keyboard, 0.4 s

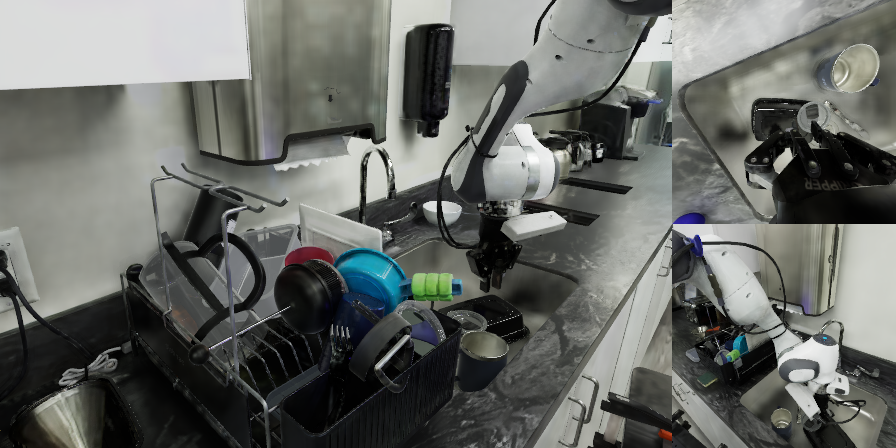R 334 461 841, 1 100 -1, -90 1 -43, 26. Camera 620, 0 35 94, 100 1 0

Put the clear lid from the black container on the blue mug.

> f14 w1 x1
